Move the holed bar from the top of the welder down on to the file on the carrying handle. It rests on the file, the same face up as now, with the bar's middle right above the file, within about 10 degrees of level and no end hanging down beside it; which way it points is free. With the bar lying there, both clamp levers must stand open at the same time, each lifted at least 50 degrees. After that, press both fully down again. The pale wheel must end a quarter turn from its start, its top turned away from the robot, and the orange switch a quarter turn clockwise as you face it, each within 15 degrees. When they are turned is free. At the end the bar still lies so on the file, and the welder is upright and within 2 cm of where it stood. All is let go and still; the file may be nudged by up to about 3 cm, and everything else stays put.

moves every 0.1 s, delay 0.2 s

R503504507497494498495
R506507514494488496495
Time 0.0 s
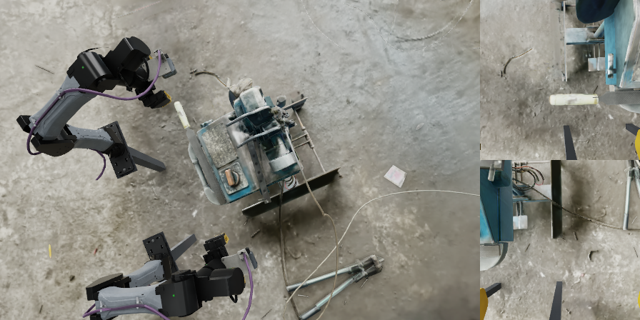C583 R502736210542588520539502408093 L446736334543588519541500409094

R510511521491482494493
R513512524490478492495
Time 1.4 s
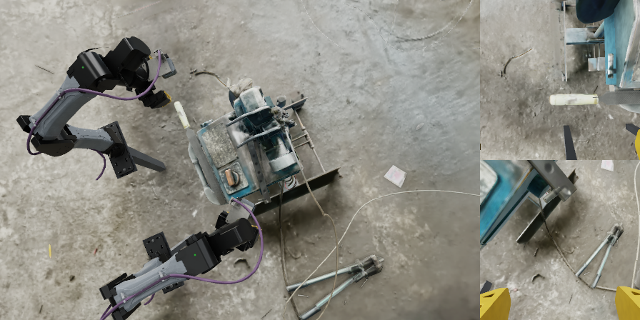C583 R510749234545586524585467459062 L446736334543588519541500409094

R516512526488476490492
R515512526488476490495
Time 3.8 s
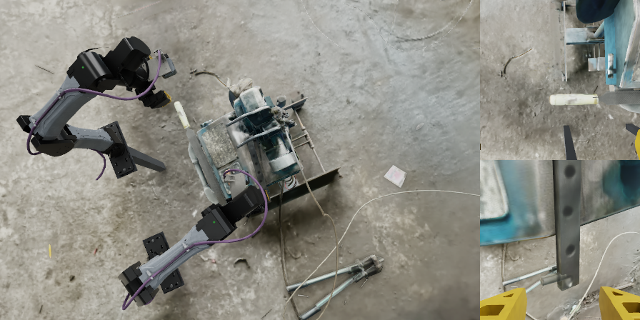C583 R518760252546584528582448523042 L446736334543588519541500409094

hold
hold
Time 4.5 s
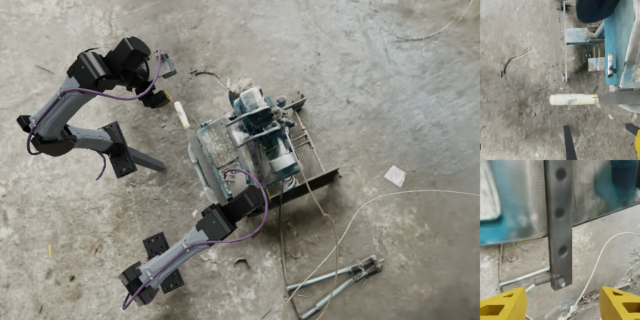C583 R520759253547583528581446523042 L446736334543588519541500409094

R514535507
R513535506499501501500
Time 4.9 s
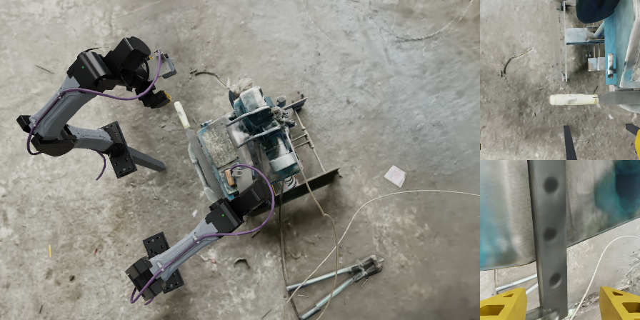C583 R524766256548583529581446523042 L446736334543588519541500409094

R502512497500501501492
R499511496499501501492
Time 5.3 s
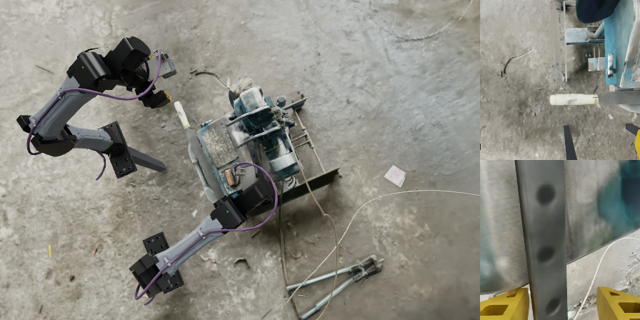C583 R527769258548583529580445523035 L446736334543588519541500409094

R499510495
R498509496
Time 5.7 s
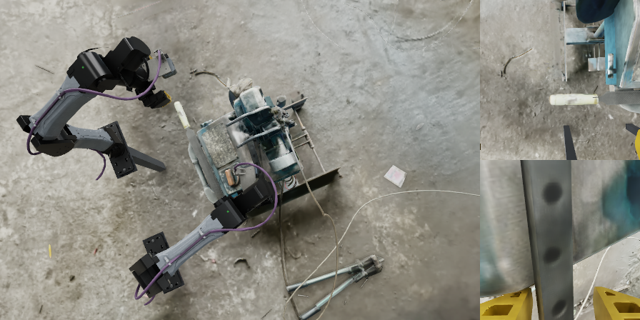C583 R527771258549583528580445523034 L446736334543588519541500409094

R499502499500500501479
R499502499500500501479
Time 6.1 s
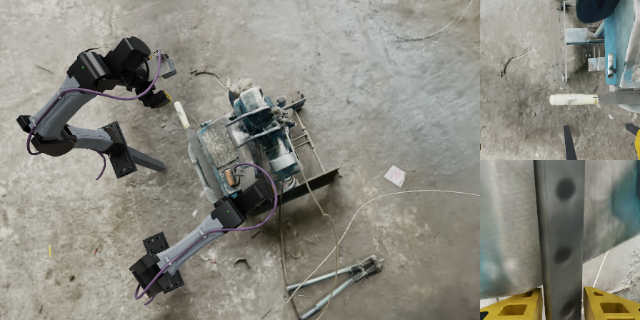C583 R526771257548583528581445523021 L446736334543588519541500409094

R491492491
R484489486
R479488483
R475487480
R478486483
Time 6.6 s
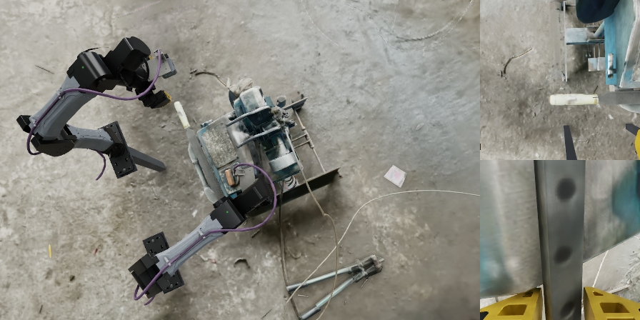C583 R526771257549583528580445523021 L446736334543588519541500409094

R481485486
R483484488
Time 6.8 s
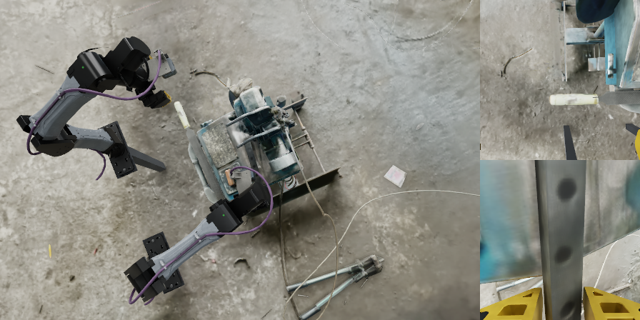C583 R522771254548583527581446523021 L446736334543588519541500409094

R483483489
R483483489
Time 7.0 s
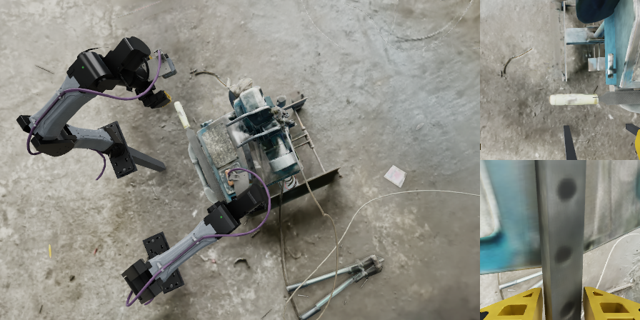C583 R521771253547584527581447524021 L446736334543588519541500409094

R484482489
R485481490
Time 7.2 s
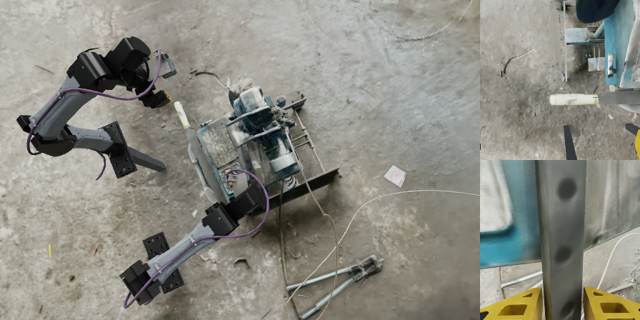C583 R520771252547584527582447524021 L446736334543588519541500409094

R487481492
R490481494
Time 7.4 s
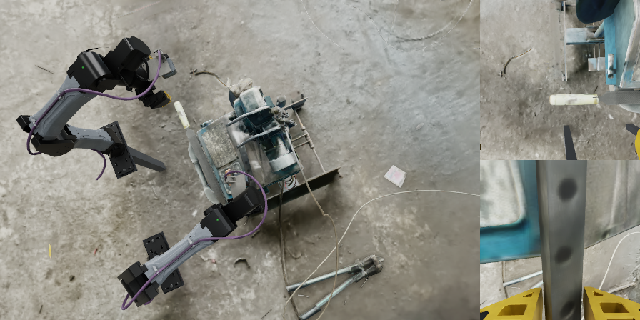C583 R518771251546585526582448524021 L446736334543588519541500409094

R493481496502500497490
R494481497502500497490
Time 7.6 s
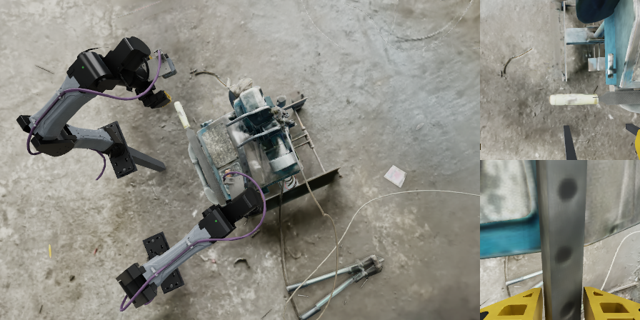C583 R517771250546585526583449523021 L446736334543588519541500409094

R494480497502500497490
R496481498502499497490
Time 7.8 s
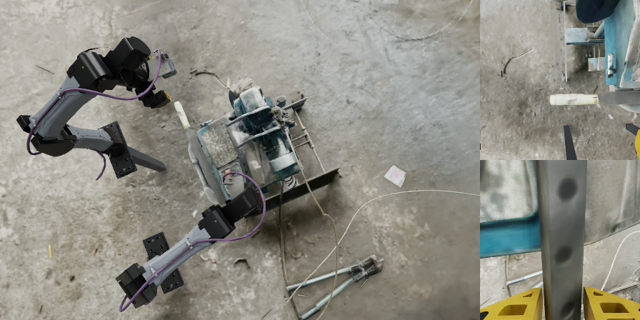C583 R517771250545585526583449523021 L446736334543588519541500409094

R500484501503499496490
R503488503503499497490
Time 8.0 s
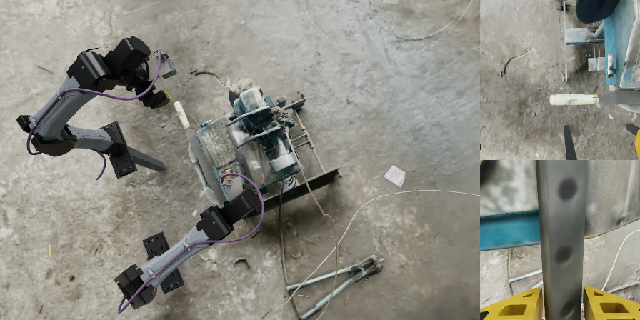C583 R515770248545586525583449524021 L446736334543588519541500409094

R504492504502499497490
R504495504
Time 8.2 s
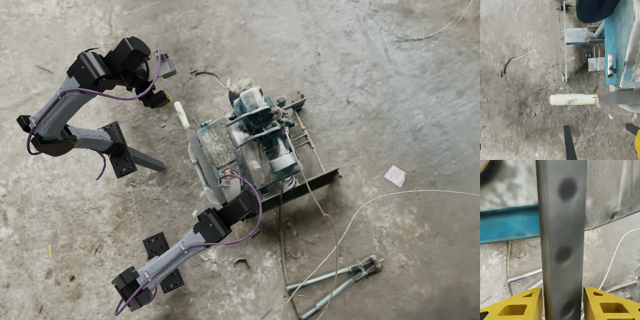C583 R515768248546585526582448523021 L446736334543588519541500409094

R504495505
R504495504
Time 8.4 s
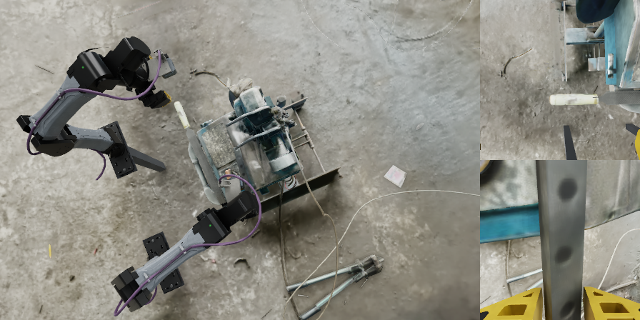C583 R515768248546585526582448523021 L446736334543588519541500409094

R504495504
R504495503
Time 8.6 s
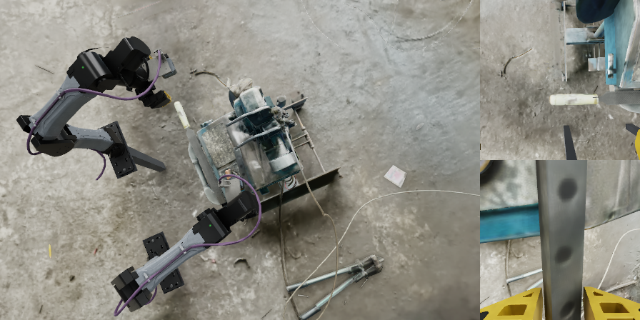C583 R515768248546585526582448524021 L446736334543588519541500409094

R504495504
R504495503
R503496503
R502497502
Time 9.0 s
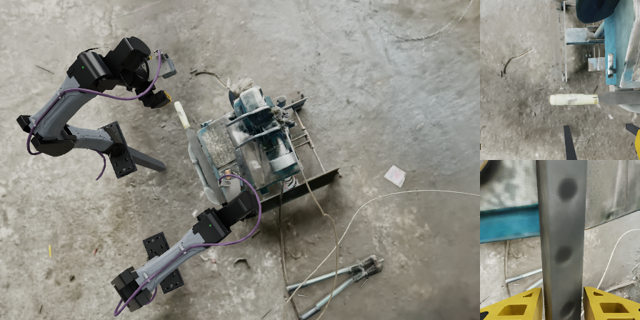C583 R515767248547584526582447523021 L446736334543588519541500409094

hold
hold
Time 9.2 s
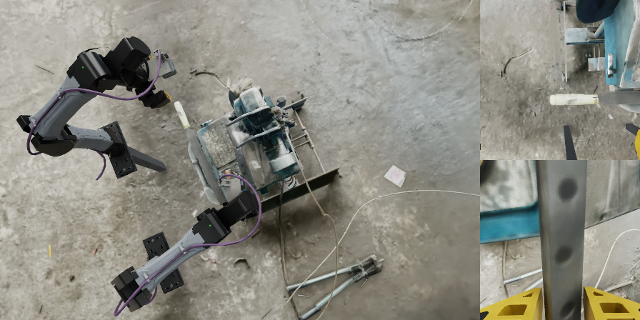C583 R515767249548584527581446523021 L446736334543588519541500409094

hold
R490501496500498501490
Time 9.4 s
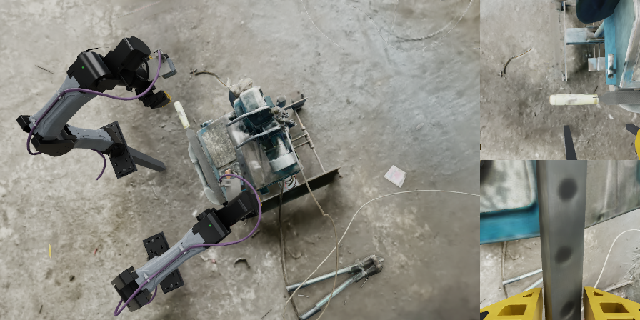C583 R516767249548583527581446523021 L446736334543588519541500409094

R480501492500496501490
R467502486500493501490
R455507482499491502490
R453512483499490504490
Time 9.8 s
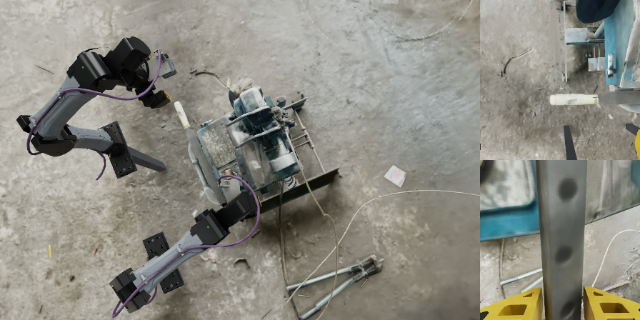C583 R513764247550582529579444524021 L446736334543588519541500409094

R452518485498489505490
R450524485496488506490
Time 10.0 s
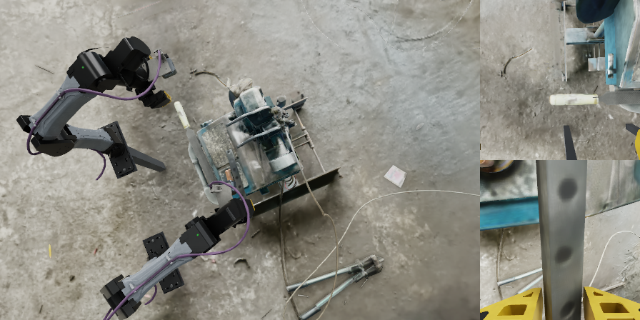C583 R509763245550581531577442525021 L446736334543588519541500409094

R449528484495489507490
R460541489494492506490
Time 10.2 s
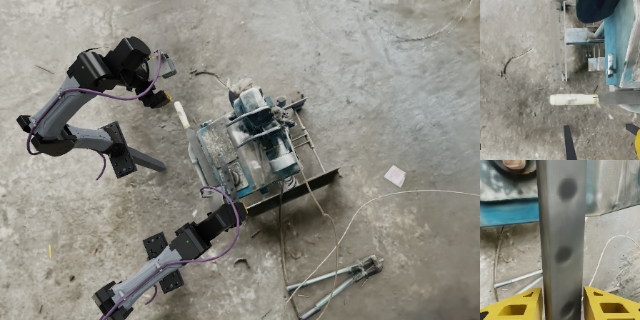C583 R502762242550579535575440529021 L446736334543588519541500409094

R472552493493495505490
R482556496493497504490
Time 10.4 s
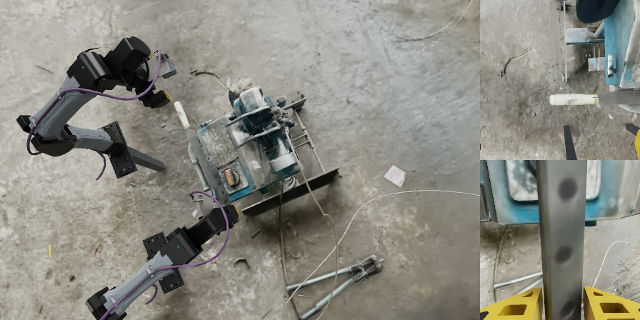C583 R497764241549579536574440532021 L446736334543588519541500409094

R492556499494500501490
R500551502495502497490
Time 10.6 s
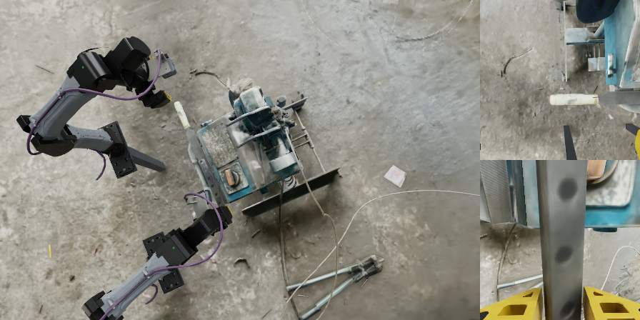C583 R491773239545582535574444537021 L446736334543588519541500409094

R503541503497503497490
R505537502497503498490
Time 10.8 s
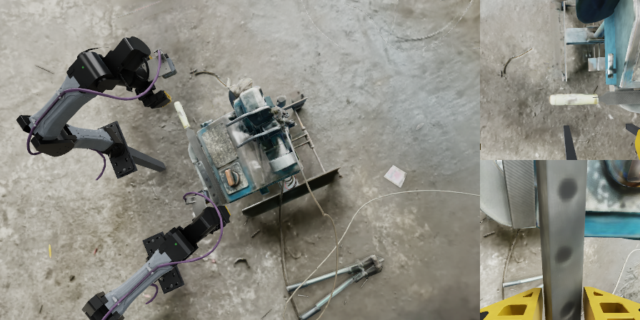C583 R490779240545582534573444538021 L446736334543588519541500409094

R507536501498504499490
R506537501497503500490
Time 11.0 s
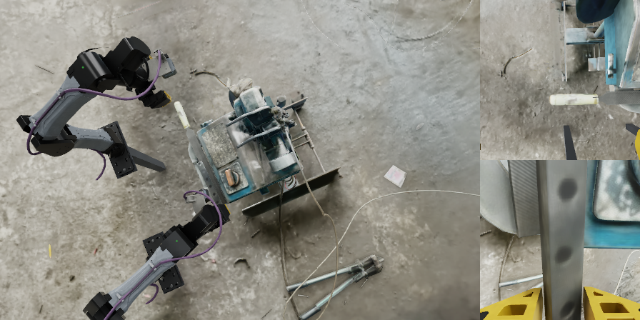C583 R491783241547582534572442539021 L446736334543588519541500409094

R504539500497503502490
R502534498497502503490
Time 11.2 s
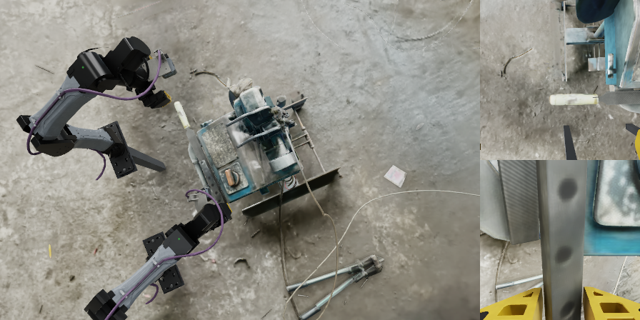C583 R493786242549581534571441538021 L446736334543588519541500409094

R500530497497502502490
R499524496497502502490
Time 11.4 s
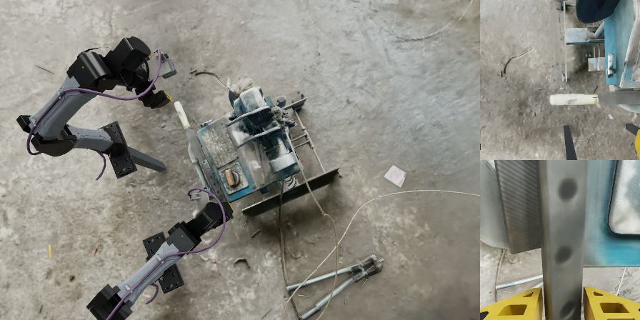C583 R493789242549581533572441538021 L446736334543588519541500409094

R499521496497502502490
R499519496497502502514
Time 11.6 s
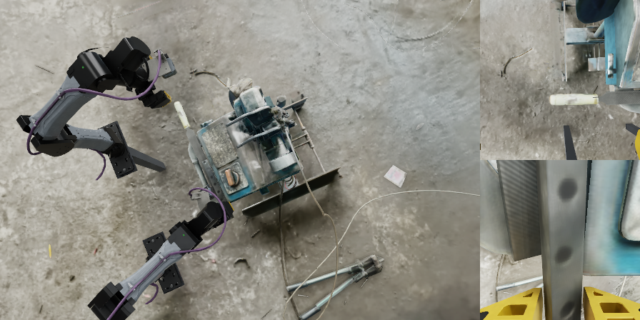C583 R493790242548581533572442538021 L446736334543588519541500409094

R499519495497502502507
R499518496497502502506
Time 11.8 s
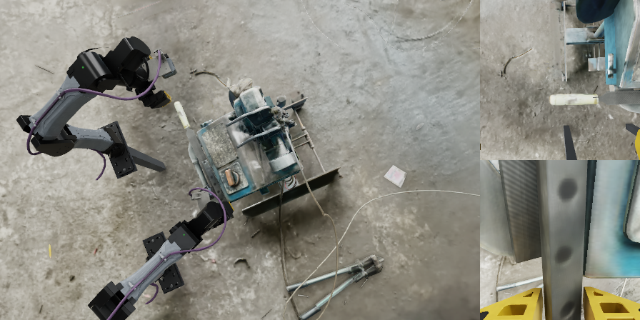C583 R493791242548581533572442538021 L446736334543588519541500409094

R497520493496502503500
R498517494497502502500
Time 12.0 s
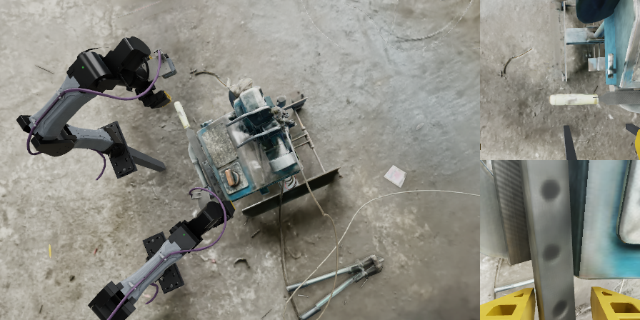C583 R494791243549581534571441538030 L446736334543588519541500409094

R498512494497502502500
R498507494497502501500
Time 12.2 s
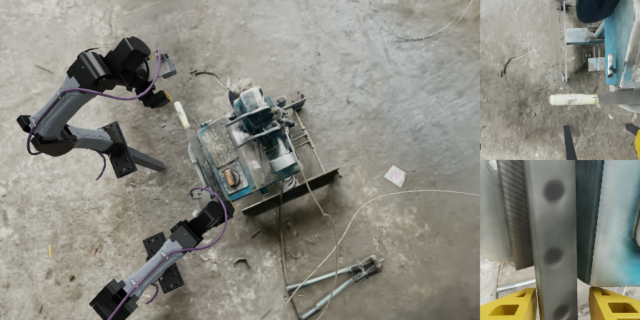C583 R494793243548581533572442538029 L446736334543588519541500409094

R498504495498501501511
R498502496498501501511
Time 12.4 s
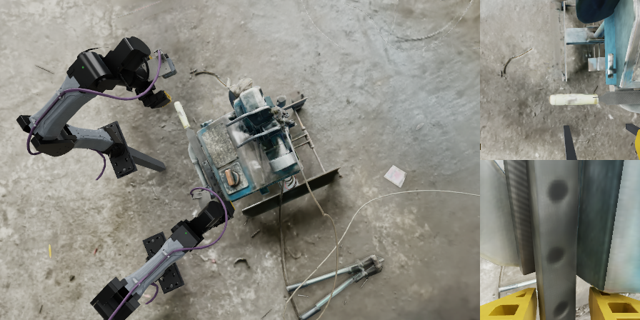C583 R494795242548582532573443537029 L446736334543588519541500409094

R496503496498500502507
R494505495497500503500
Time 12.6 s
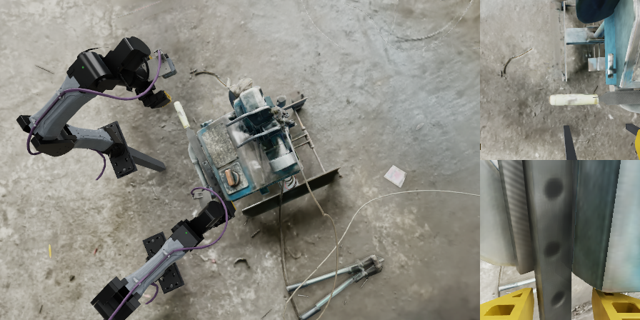C583 R494794242549581532572441537036 L446736334543588519541500409094

R494505495498499503500
R494505496498499503500
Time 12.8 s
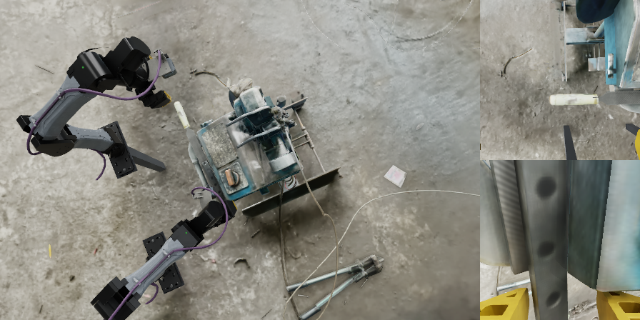C583 R495794242550581532572441536039 L446736334543588519541500409094

R489496493498499503500
R484488490498499503500
R480471492
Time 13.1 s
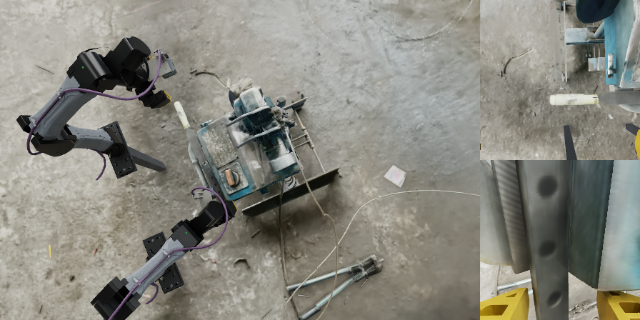C583 R494795242549581531573442537039 L446736334543588519541500409094

R479457497
R484448511
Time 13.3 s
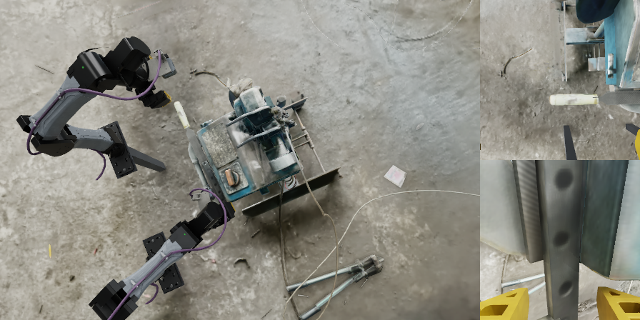C583 R491792240548582531573443537039 L446736334543588519541500409094

R490445521
R495452529499504501500
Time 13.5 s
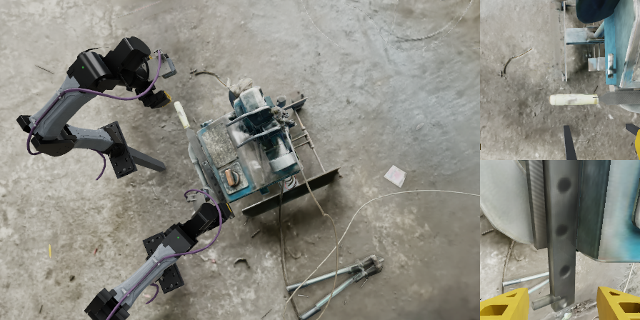C583 R489787241548582532573443538039 L446736334543588519541500409094

R498461532498507503500
R502479531497511504500
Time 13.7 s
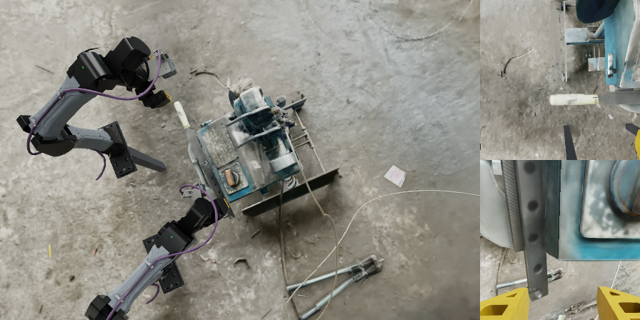C583 R488777246549580534571441538039 L446736334543588519541500409094

R505489526498513503500
R506496520499513502500
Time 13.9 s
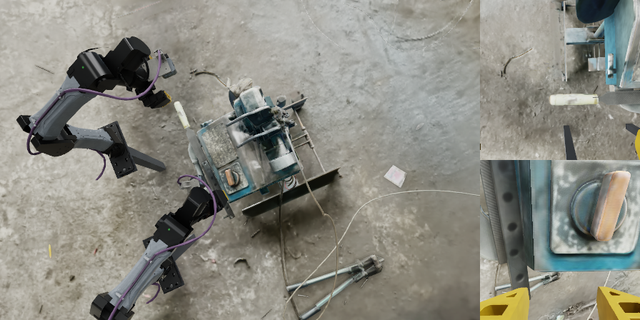C583 R488770254548581533573442536039 L446736334543588519541500409094

R507496516499512502500
R507493513500509501500
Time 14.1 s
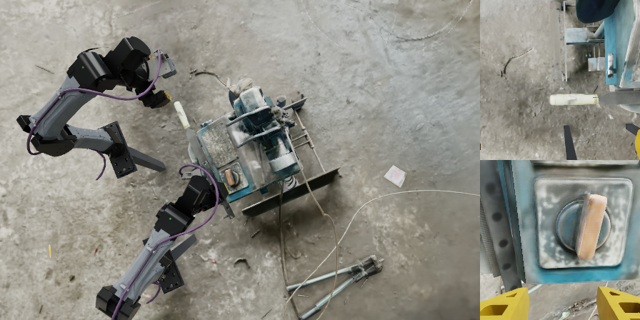C583 R488770257548582530575443533039 L446736334543588519541500409094

R506493512501508500500
R505495510501506500500
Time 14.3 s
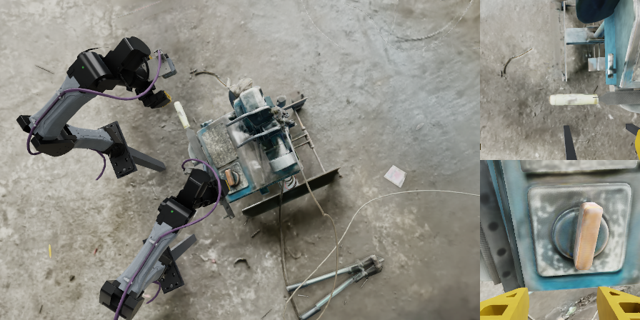C583 R489770260549583527578445530039 L446736334543588519541500409094

R504496511500506500500
R504496512500505500500
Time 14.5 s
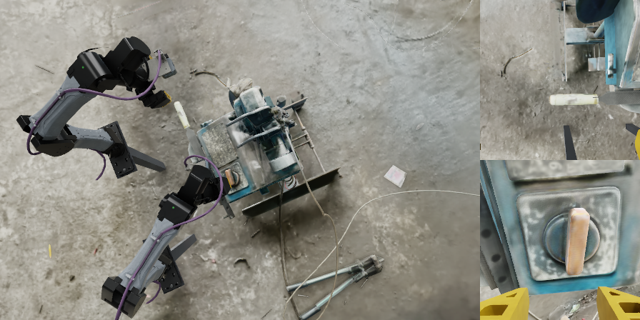C583 R490769261549583526579445526039 L446736334543588519541500409094

R504496512500505499500
R504496511500504499500
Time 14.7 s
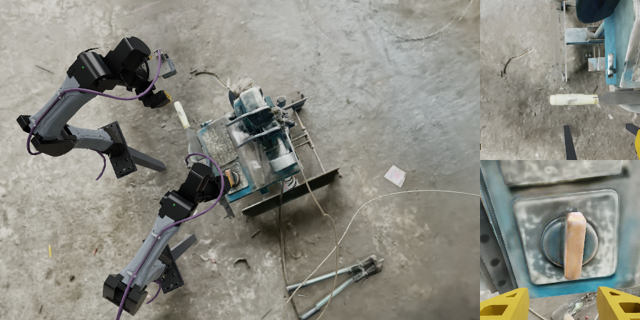C583 R490769262550583525580445524039 L446736334543588519541500409094

R504496509500504499500
R504496507
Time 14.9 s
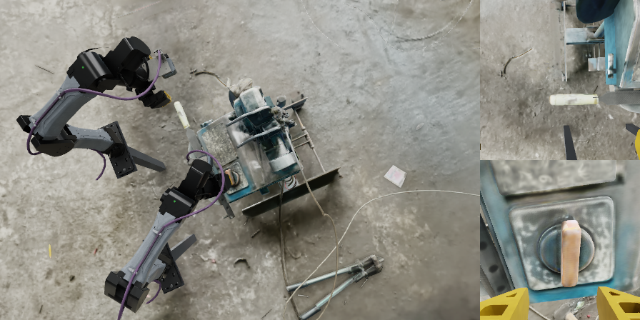C583 R491769264550583524580445523039 L446736334543588519541500409094

R503496504
R502496503
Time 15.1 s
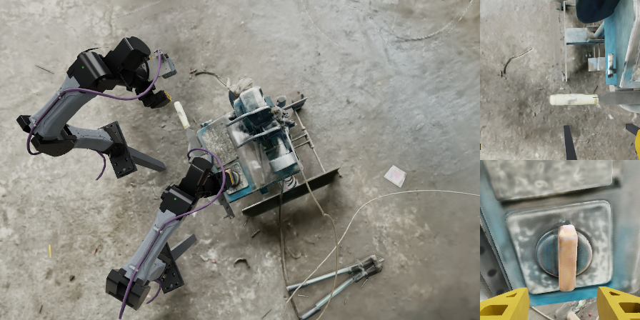C583 R491769265551583523581445521039 L446736334543588519541500409094

R502496503
R502496504
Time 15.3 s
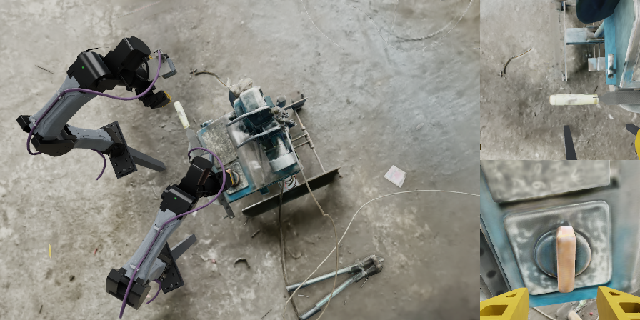C583 R491769265551583523581445520039 L446736334543588519541500409094

R501497503
R500499502
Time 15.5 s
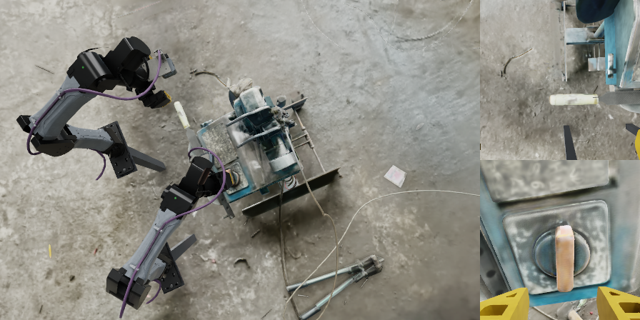C583 R492769265551583523581445520039 L446736334543588519541500409094

hold
hold
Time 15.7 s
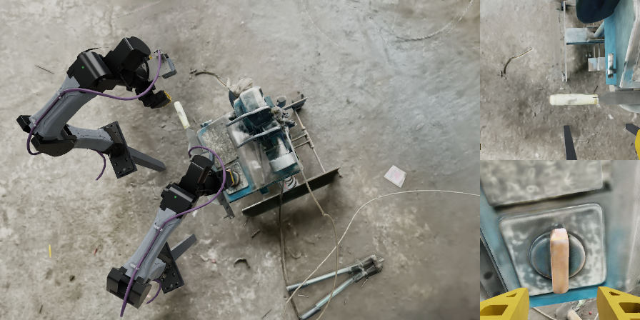C583 R492768266552583523581444520039 L446736334543588519541500409094

hold
hold
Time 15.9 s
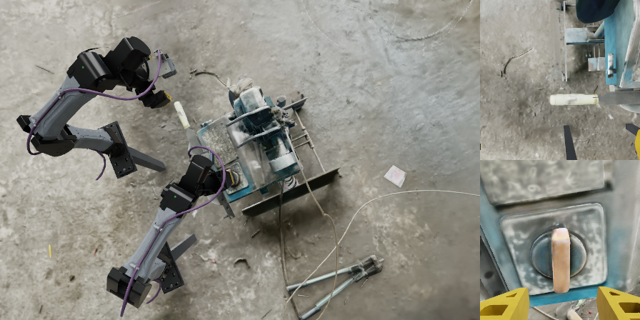C583 R492769266552583522581444520039 L446736334543588519541500409094

hold
R505507502500500500495
R510515504500500500495
R514522506
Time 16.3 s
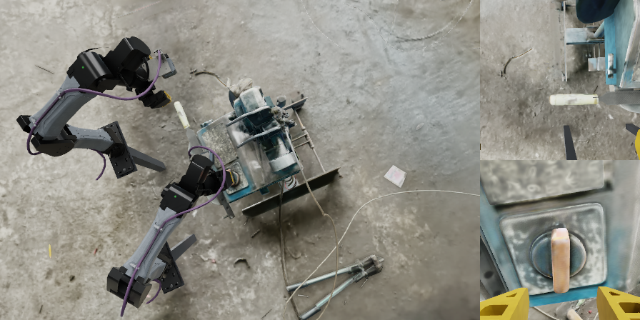C583 R492769266552583522581444520039 L446736334543588519541500409094

R517526508
R514522505502499500495
